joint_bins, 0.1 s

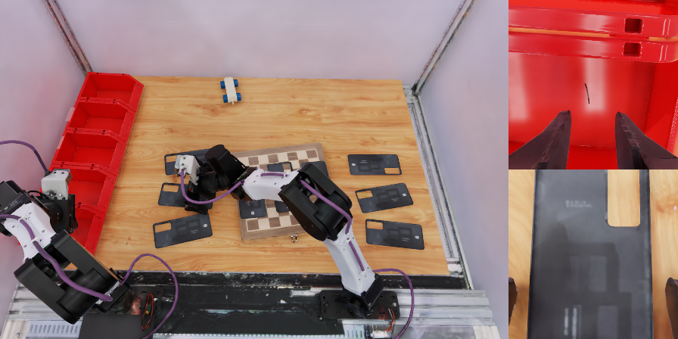R joints 49 127 79 12 -31 -21, 301 159 24, 6 86 -51, 100 -6 0, 92. L joints 51 70 42 -42 22 47, 182 464 72, 49 1 -87, 0 -100 -2, 27. Camera -157 -26 992, 49 0 -87, 2 -100 1

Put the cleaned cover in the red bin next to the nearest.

128 129 129 127 128 128 255 125 126 136 118 128 127 76
